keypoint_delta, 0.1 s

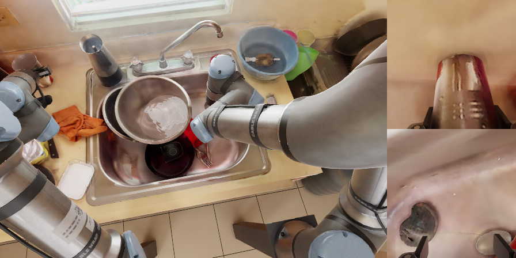R 87 827 402, 0 100 0, -11 0 -99, 77. L -597 689 508, -35 60 72, -91 -1 -42, 70. Camera 895, 0 93 37, 100 0 0

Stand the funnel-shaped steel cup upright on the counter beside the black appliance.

R501500507507500494491500506 L500500501483500491516500506
